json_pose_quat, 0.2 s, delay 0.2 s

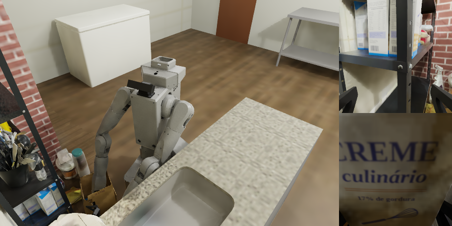R 352 -362 -430, -13 -9 -99, 75 -67 -4, 86. L 638 -197 -8, 14 -97 21, -99 -15 -1, 89. Base. Camera 1119 634 1402, -72 -33 -61, -42 91 0
{"right": {"position": [0.352, -0.362, -0.430], "rotation": [0.016, 0.909, 0.409, -0.079], "gripper": 0.086}, "left": {"position": [0.638, -0.197, -0.008], "rotation": [0.504, 0.475, -0.413, 0.591], "gripper": 0.089}, "base": [0.000, 0.000, 0.000]}

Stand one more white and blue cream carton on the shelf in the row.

{"right": {"position": [0.350, -0.363, -0.432], "rotation": [0.018, 0.909, 0.409, -0.079]}}
